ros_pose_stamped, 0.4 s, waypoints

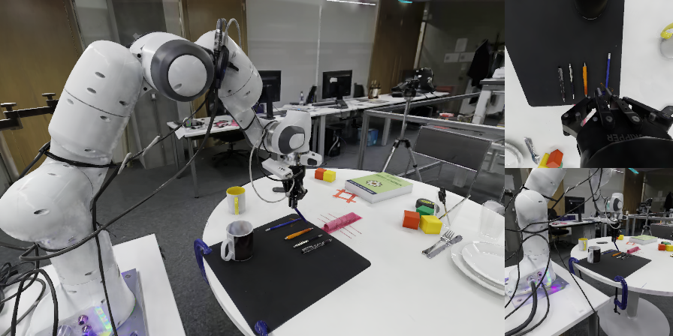R 629 86 108, -4 1 -100, 2 100 1, 13. Camera 129 -579 578, 42 83 -36, 88 -47 -3
pose: {position: {x: 0.6290, y: 0.0857, z: 0.1082}, orientation: {x: -0.009, y: -1.000, z: -0.003, w: 0.019}}
gripper: {position: 0.0131}

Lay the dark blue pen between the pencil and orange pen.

pose: {position: {x: 0.5904, y: 0.0860, z: 0.0544}, orientation: {x: 0.001, y: -1.000, z: 0.001, w: 0.002}}
gripper: {position: 0.0003}
